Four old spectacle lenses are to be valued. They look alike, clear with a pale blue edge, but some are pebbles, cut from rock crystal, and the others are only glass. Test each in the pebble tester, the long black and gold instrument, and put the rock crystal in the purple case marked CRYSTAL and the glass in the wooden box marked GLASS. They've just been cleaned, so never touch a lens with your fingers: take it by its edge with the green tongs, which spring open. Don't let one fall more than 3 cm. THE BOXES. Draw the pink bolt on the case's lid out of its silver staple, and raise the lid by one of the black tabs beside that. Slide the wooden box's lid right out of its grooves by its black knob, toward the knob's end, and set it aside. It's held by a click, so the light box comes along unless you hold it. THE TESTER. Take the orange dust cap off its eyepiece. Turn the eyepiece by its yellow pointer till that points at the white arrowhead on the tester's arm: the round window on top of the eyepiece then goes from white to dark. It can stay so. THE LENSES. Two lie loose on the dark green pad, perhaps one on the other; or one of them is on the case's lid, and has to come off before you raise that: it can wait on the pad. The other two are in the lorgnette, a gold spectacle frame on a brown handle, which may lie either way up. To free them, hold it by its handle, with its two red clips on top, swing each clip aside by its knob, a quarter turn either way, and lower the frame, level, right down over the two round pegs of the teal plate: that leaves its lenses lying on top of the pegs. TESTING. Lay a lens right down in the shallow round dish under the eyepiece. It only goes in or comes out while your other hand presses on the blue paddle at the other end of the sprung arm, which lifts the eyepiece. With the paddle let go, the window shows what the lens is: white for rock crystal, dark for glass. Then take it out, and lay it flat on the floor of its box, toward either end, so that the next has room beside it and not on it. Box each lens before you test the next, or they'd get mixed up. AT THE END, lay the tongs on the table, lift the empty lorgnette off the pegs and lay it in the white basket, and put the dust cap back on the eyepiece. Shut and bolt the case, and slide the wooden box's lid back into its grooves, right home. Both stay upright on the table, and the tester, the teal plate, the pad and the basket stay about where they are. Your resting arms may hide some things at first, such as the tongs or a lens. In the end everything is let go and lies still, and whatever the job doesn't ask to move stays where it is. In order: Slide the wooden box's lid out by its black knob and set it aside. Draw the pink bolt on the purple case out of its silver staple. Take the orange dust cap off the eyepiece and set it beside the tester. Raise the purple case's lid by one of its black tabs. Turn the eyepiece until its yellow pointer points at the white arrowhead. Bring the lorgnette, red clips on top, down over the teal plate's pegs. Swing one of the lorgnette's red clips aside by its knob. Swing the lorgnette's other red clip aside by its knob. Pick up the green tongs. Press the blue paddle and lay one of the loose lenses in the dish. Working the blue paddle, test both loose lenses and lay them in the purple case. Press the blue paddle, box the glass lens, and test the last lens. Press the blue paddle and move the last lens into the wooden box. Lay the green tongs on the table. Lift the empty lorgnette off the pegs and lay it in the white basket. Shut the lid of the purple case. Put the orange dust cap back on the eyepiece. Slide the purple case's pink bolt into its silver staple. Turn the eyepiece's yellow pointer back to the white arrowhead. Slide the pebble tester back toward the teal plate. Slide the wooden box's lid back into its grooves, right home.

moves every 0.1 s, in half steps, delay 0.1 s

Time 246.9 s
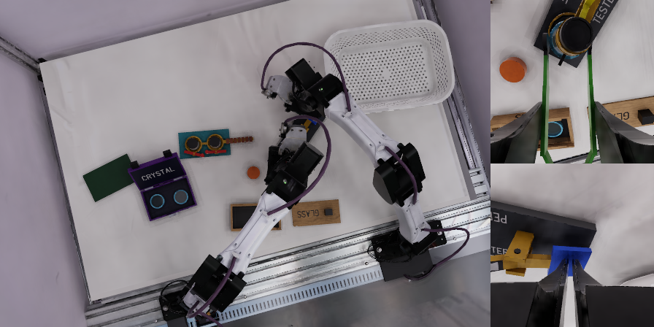C586 R546820311483598506533500594000 L529806268504593536600498493049

hold
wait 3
L505502497498500501490
L508504494
L506510494
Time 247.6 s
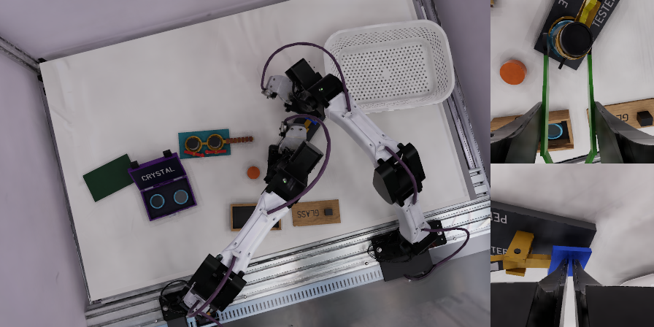C586 R546820311483598506533500594000 L529806268505593537600498493049

L504518489493500502490
L501516490493498502490
L501522490493498504490
L501520490494500505490
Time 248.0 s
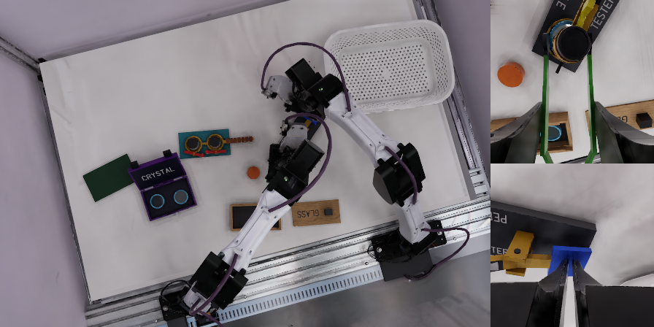C586 R546820311483598506533500594000 L529808269504593536600498493049

L500512492
L500506492
L500504494
L500504494
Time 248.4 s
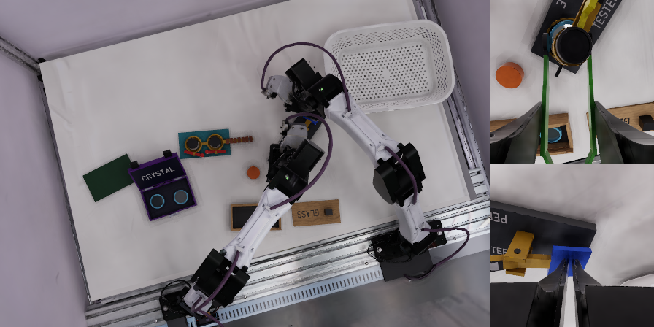C586 R546820311483598506533500594000 L529809268503594534600499493049

L500504494
L500504492
L500504494
L500502494
L500502494
L500502494
L499502496
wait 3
